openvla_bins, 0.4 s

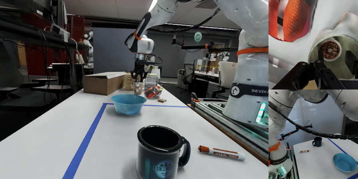R 32 -53 1022, -6 98 21, -95 1 -32, 42. Camera 258, 6 -97 -22

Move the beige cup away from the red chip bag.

106 114 117 134 132 112 122
